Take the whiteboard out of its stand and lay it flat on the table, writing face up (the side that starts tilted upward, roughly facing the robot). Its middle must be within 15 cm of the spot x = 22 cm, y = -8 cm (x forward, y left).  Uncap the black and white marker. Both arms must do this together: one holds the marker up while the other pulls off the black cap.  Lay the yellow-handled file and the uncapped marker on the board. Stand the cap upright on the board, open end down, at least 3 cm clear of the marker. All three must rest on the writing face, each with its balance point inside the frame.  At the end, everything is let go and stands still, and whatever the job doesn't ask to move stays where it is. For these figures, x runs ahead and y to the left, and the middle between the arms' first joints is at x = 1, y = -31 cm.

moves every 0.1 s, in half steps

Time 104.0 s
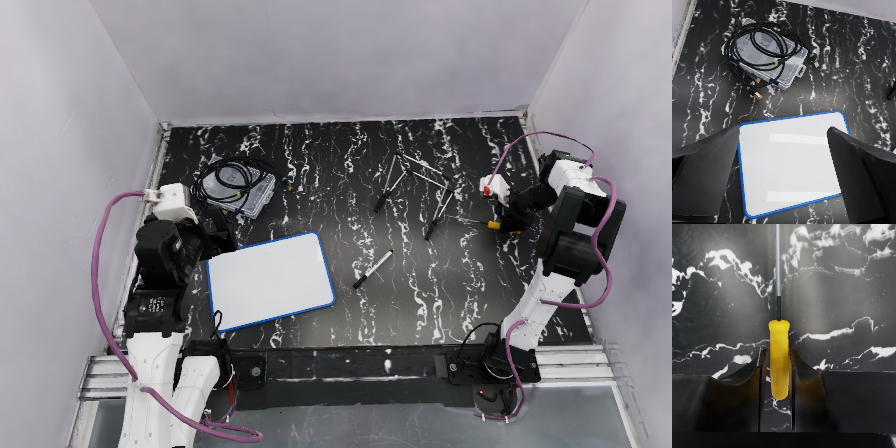C560 R602730386451586510523502597019 L432676356500537593598483507089

R500446494
R500458494
R501462497
R503462501507500497490
R503462503507500497490
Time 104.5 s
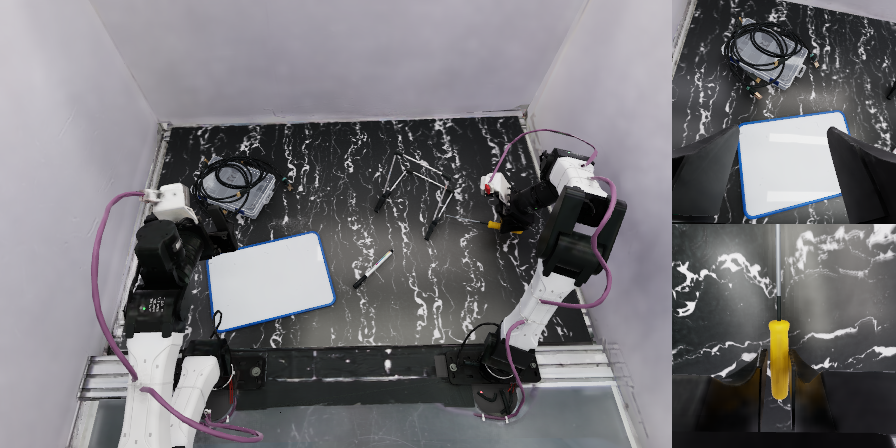C560 R601728384450586508523504597019 L432676356500537593598483507089

R504464505509500497490
R505470507507500497490
R504482505
R503496501
R501506497
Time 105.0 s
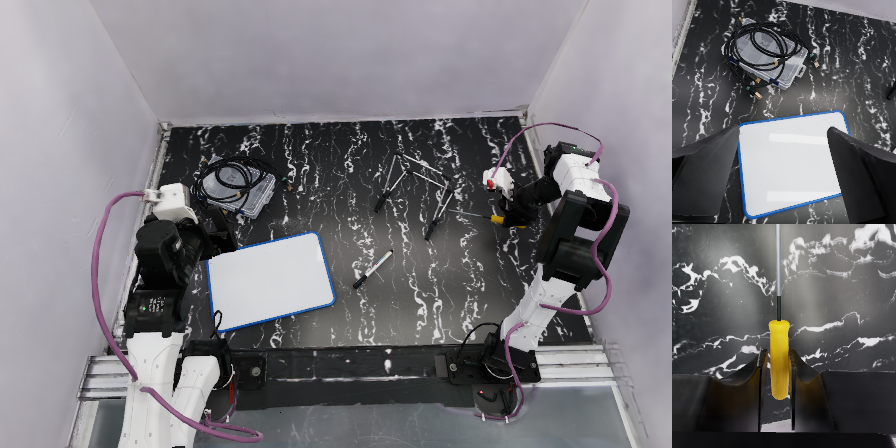C560 R602723385451586511523500597019 L432676356500537593598483507089

R501508497
R500508500
R500508500
R499508498
R499508498
R499508498
R499508498
R500508500
R500508500
R500506500
R502506499
R502506499
R500506500
R499506498
R499504498
hold
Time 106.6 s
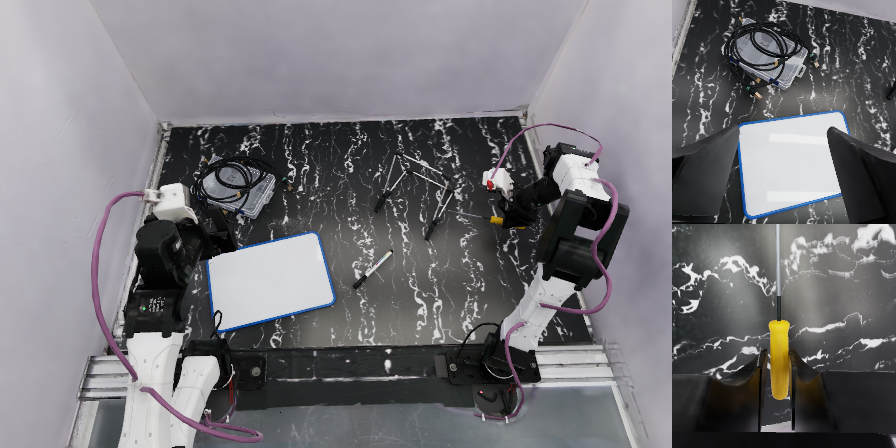C560 R601724385451586511523501597019 L432676356500537593598483507089

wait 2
R496476482495500493490 L480474499500492500500
R489450464491500486490 L463450497500482500500
R472436448489500483490 L449436495500476500500
R457424437488502479490 L445430495503474501500
R442426436492502478490 L461458493500482500500
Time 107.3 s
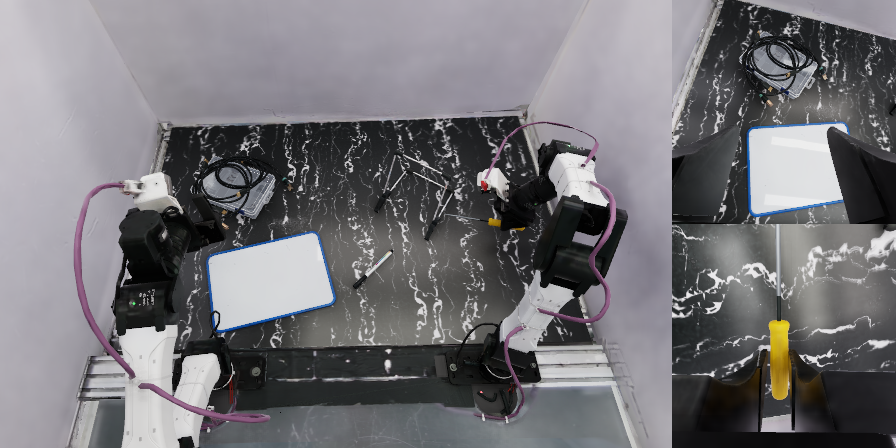C560 R597718380455589507521503598019 L426668357491536593597482516089

R436440436492506479490 L478482491497488499500
R435458439491508482490 L491494493497494499500
R435468445492510484490 L493494494
R433472452496512482490 L494490496
R433474459498512484490 L494490496
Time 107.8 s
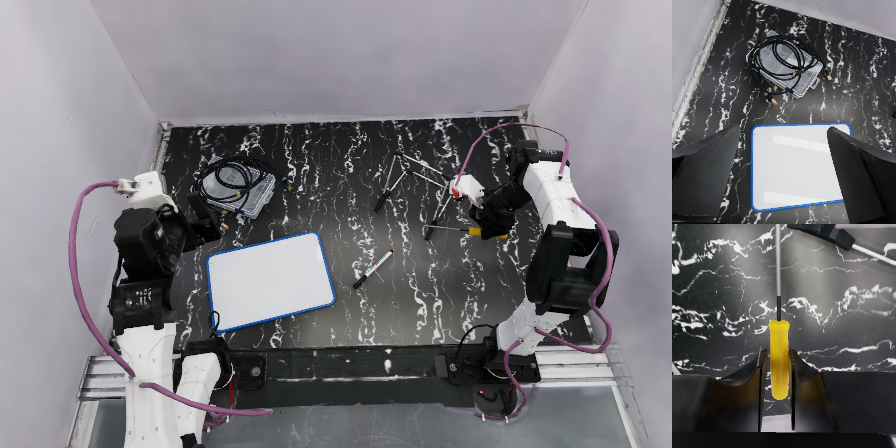C560 R581713370461592501521507598019 L425667356489538592597482519089

R433476463503512484490 L495490498
R434476471505514485490 L493492498
R433480474508514486490 L496496500
R430482477508516486490
R431484481508516488490
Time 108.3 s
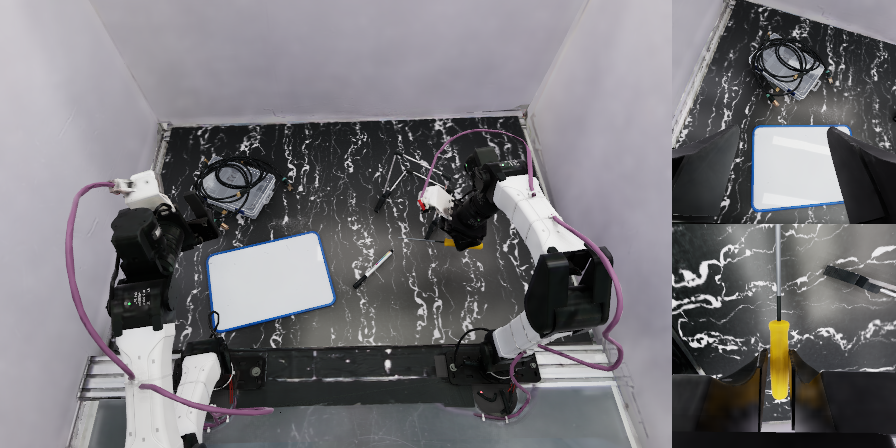C560 R565711362466594500522508597019 L424666356487537592596482521089

R430486483511516489490
R431488485512516491490
R429488488512516491490
R426486491514518493490
R425486494515518494490
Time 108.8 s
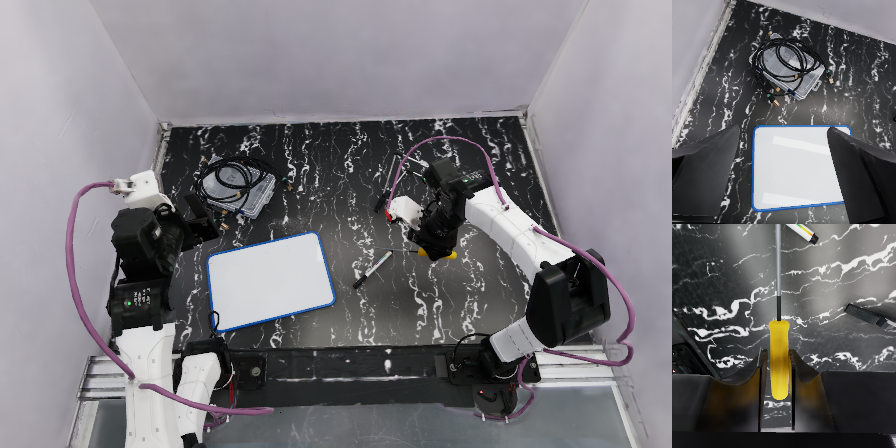C560 R549712356470595500523508597019 L424666356487537592596482521089

R423488494516518496490
R422490497516518496490
R421492500516518498490
R418494503516518498490
R413494507516518498490
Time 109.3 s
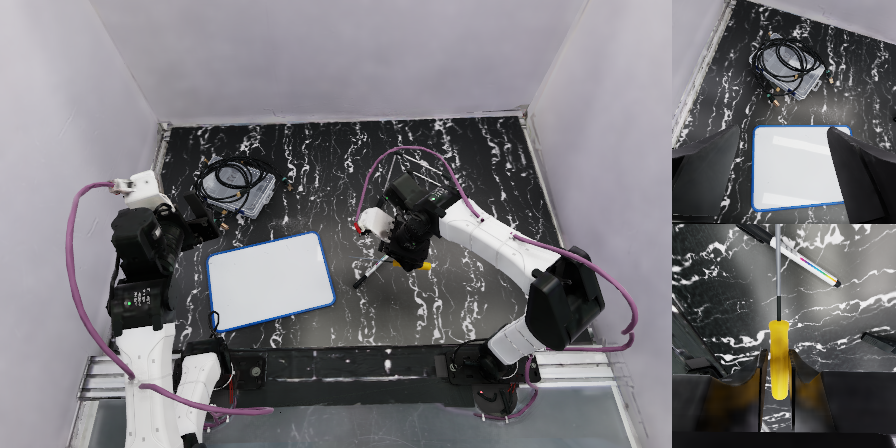C560 R535713350473596502526505596019 L424666356487537592596482521089

R411492512517518500490
R405488514518518504490
R404486517519518506490
R401488515520518508490
R399488514520516508490
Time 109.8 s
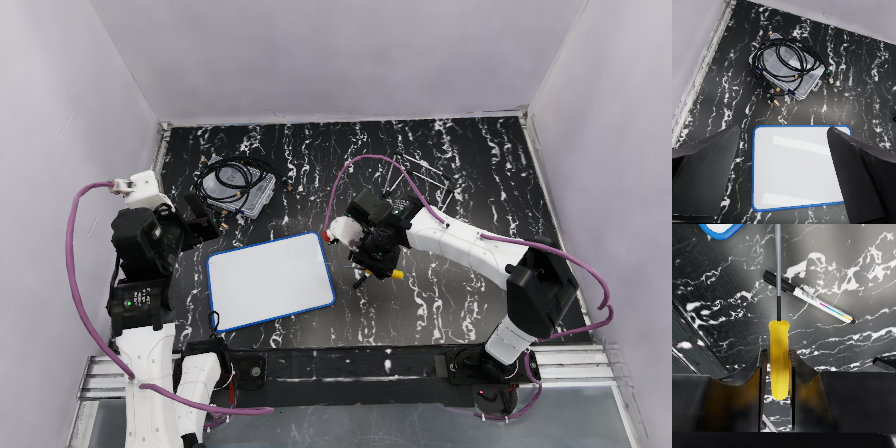C560 R519716346475597505529503596019 L424666356487537592596482521089

R399490514520516508490
R396488513521516509490
R395488516519516512490
R395488516519516512490
R393488516519516512490
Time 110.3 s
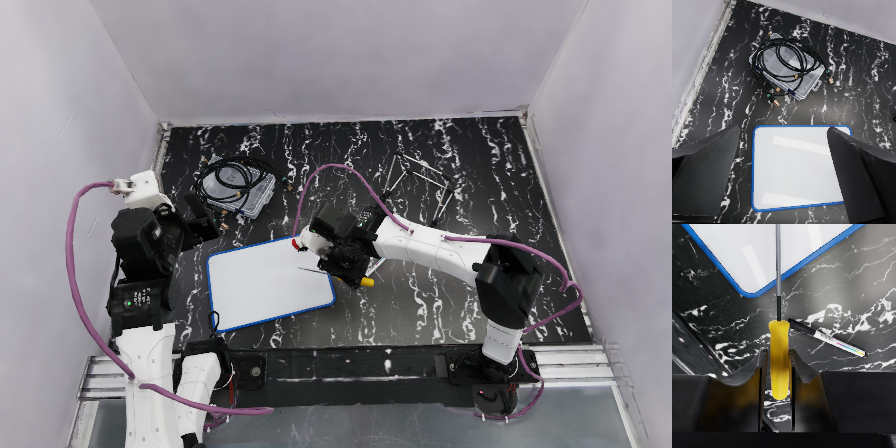C560 R502718343474596508532501595019 L424666356487537592596482521089

R393490516520516514490
R392492514518516515490
R392492514519516516490
R391490517517516517490
R389490518518516519490
